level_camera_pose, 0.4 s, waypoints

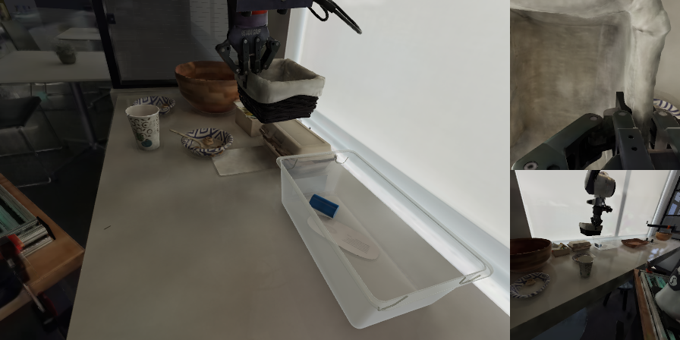R 1 159 547, 9 99 5, -91 10 -40, 13. Camera 396, 4 57 82, 100 -8 0
R500540387509599505409510460013

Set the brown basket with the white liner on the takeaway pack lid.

R518549405506600503412507453000
